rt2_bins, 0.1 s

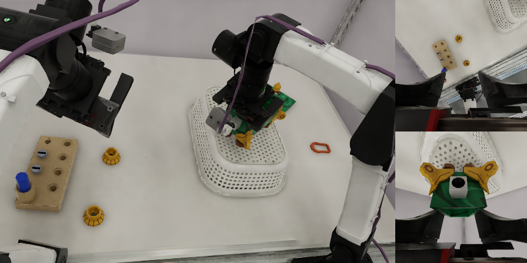R 328 -140 195, 17 -18 -97, 76 65 1, 74. L 207 231 269, 50 -28 -82, -48 -87 0, 90. Camera -249 190 731, 66 -24 -71, -15 -97 19

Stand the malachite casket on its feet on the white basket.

0 128 128 128 128 128 128 163 128 128 128 128 128 128 0
